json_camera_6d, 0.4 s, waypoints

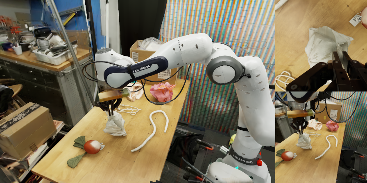R -144 114 950, -1 85 53, -94 16 -29, 8. Camera 784, 0 -84 -54
{"arm": {"position": [-0.144, 0.114, 0.950], "rotation": [0.331, 0.506, -0.797, -0.944, 0.165, -0.287], "gripper": 0.008}}

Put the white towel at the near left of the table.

{"arm": {"position": [-0.132, 0.087, 0.920], "rotation": [0.398, 0.492, -0.774, -0.917, 0.218, -0.333], "gripper": 0.000}}
